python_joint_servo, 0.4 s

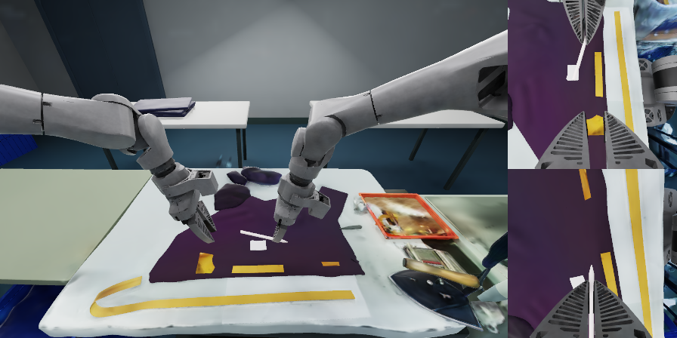R joints 61 -27 -126 -102 -95 48 -18, 478 -34 110, 4 20 -98, -98 19 0, 7. L joints -73 60 136 -118 -50 35 -45, 451 165 159, 1 -31 -95, -100 -3 0, 31. Base. Camera 51 23 647, 84 2 -54, 2 -100 -1
right.servo_j([1.068, -0.474, -2.191, -1.785, -1.663, 0.846, -0.312])
right.gripper.move(0.007)
left.servo_j([-1.271, 1.055, 2.371, -2.056, -0.876, 0.617, -0.786])
left.gripper.move(0.031)
base.move(0.000, 0.000, 0.000)

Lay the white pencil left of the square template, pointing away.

right.servo_j([1.041, -0.275, -2.141, -1.699, -1.741, 0.808, -0.423])
right.gripper.move(0.000)
